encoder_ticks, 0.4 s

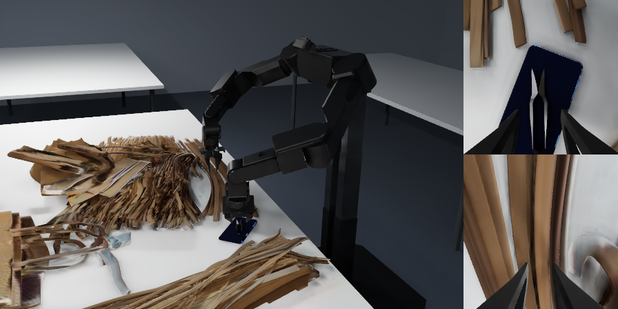R joints -50 49 82 -87 -46 36 53, 372 -243 32, 2 12 -99, 99 -13 0, 27. L joints 59 -37 -78 59 -12 -74 23, 437 249 44, -20 -42 -88, -94 35 5, 46. Camera 982 1691 839, -32 -88 -34, -94 34 0
1477,2603,2986,1061,1530,2463,2656,27,2716,1629,1162,2715,1908,1212,2306,46

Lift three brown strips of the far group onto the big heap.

1480,2600,2987,1067,1536,2461,2650,27,2716,1678,1237,2747,2110,1172,1949,46
